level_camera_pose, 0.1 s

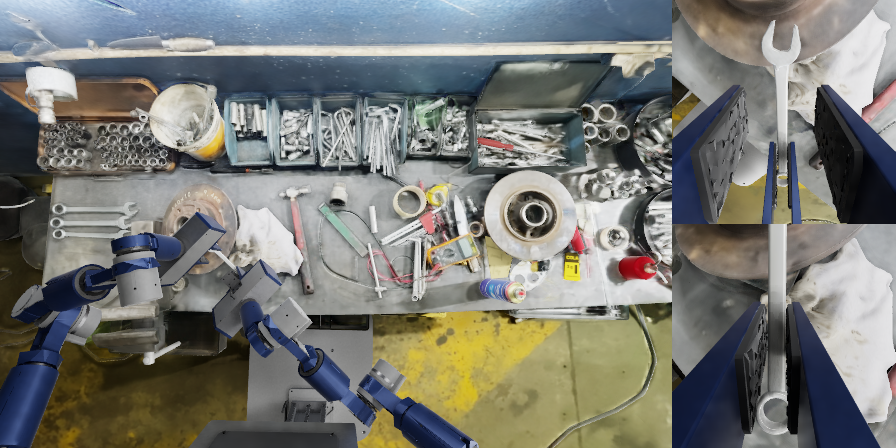R -244 874 -29, -38 86 36, 69 0 73, 9. L -296 815 21, 1 100 -1, 69 0 72, 33. Camera 1057, 0 99 11, 100 0 0
R439719243462586536569500573009 L426704255501600499569500572033

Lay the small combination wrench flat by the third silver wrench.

R439719243463586536569500573000 L426705255502600499569500572023
